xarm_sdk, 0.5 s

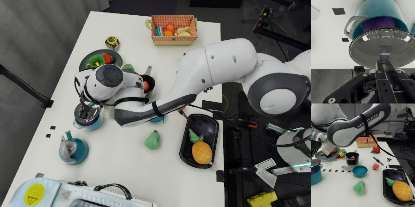R 911 -7 156, 54 -2 -84, 1 100 -2, 11. Camera 563 245 832, 7 -43 -90, -99 -16 0
arm.set_servo_cartesian([911.3, -7.2, 156.2, -179.0, 32.7, -179.7])
arm.set_gripper_position(104)

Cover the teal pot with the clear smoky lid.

arm.set_servo_cartesian([925.8, -3.5, 116.7, -177.0, 33.6, -178.6])
arm.set_gripper_position(2)
